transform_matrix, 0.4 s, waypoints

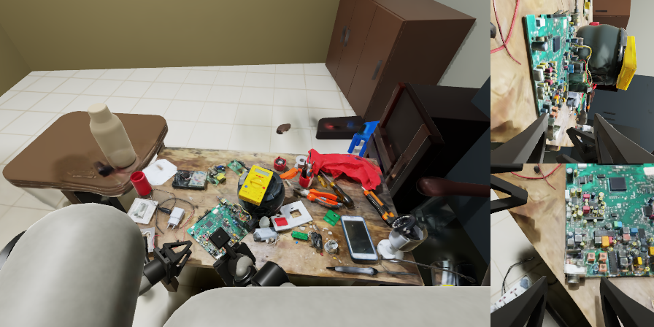R 359 131 43, 48 51 -72, 73 -69 0, 45. L 383 236 58, 71 -66 -25, 19 -17 97, 40. Base. Camera 66 59 746, 69 1 -72, 0 -100 -1
right matrix: 0.494 0.726 0.478 0.359 0.518 -0.687 0.509 0.131 0.699 -0.004 -0.716 0.043; gripper: 0.045
left matrix: 0.683 0.186 0.706 0.383 0.730 -0.173 -0.661 0.236 -0.001 0.967 -0.254 0.058; gripper: 0.040
base: 0.000 0.000 0.000

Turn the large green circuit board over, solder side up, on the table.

right matrix: 0.492 0.726 0.480 0.369 0.517 -0.688 0.510 0.139 0.700 -0.003 -0.714 0.032; gripper: 0.046
left matrix: 0.683 0.187 0.706 0.383 0.730 -0.172 -0.661 0.236 -0.002 0.967 -0.254 0.058
